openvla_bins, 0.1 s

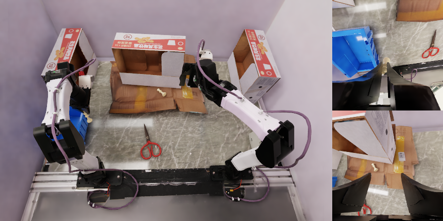R 109 -155 888, -23 -52 82, 96 0 27, 83. L -361 -2 876, 6 33 94, 100 5 -8, 14. Camera 943, 4 -50 -86

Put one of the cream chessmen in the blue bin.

128 128 128 128 128 128 255 122 131 126 127 127 126 0
